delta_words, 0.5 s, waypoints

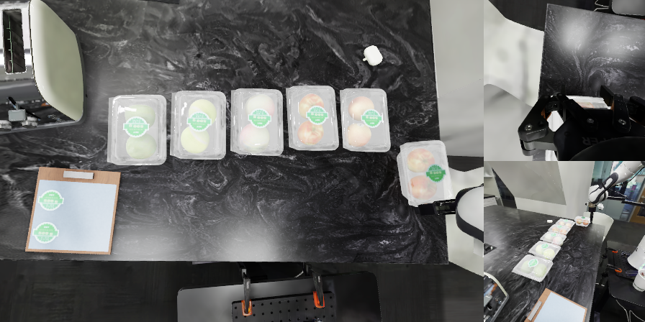R 578 650 -40, 2 99 -14, -99 1 -10, 68. Camera 700, 11 99 13, 99 -11 0

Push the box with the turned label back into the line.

R left 8 up 1 away 101 tipaway 0 open 1
